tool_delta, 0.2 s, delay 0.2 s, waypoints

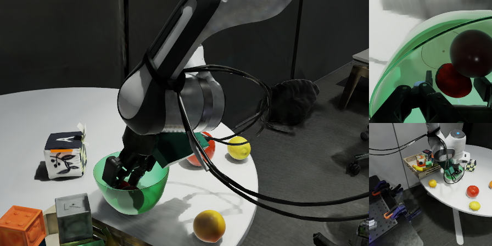R -129 547 785, -36 93 3, -58 -20 -79, 60. Camera 576, 0 45 89, 100 0 0

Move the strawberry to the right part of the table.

R500499500500501500459
